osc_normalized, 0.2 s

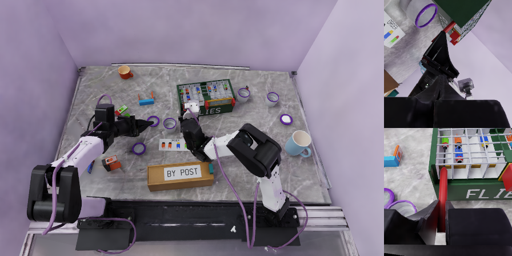R 409 13 90, 97 15 -20, 15 -99 -3, 12. L 332 159 161, 59 -59 -55, 71 6 70, 0. Camera -164 16 965, 51 -3 -86, -1 -100 2

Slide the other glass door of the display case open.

[0.011, 0.003, 0.002, 0.000, 0.000, 0.000, 1.00, 0.000, 0.000, 0.000, 0.000, 0.000, 0.000, 1.00]
